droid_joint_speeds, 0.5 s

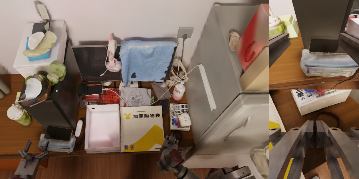R joints -90 94 53 -114 -45 100 68, 371 -290 18, 62 -34 -70, -48 -88 0, 5. L joints 143 106 -89 -124 73 2 -65, 321 459 185, 93 -6 -35, -8 -100 -5, 83. Camera -24 -15 1322, 49 -3 -87, -4 -100 1

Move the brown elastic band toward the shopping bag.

[0.03, 0.02, -0.01, -0.08, -0.02, 0.08, -0.07, 1.00, 0.00, 0.00, 0.00, 0.00, 0.00, 0.00, 0.00, 0.00]
